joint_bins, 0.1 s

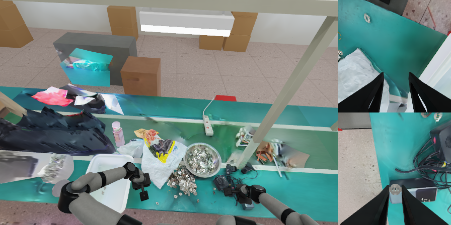R joints -60 90 -83 -116 -4 17 -50, 290 -361 115, -1 0 -100, 100 -1 -1, 20. L joints -84 64 -103 -109 -31 -22 -48, 309 213 128, 1 1 -100, -37 93 1, 40. Camera -82 54 1170, 70 3 -71, 7 -100 3

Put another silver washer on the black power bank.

128 129 128 129 128 128 128 23 129 122 129 128 126 128 128 117
